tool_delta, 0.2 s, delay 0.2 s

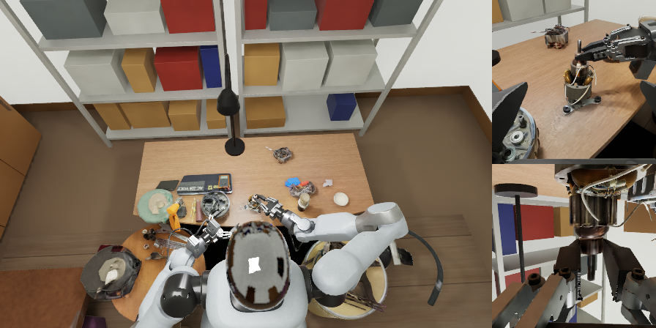R 37 1282 560, -72 25 65, -67 -2 -74, 20. L -79 1229 440, 67 21 71, 73 0 -68, 98. Camera 1556, -1 86 50, 100 1 0

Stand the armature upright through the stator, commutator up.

R511505505499499500480 L500500500500500500501
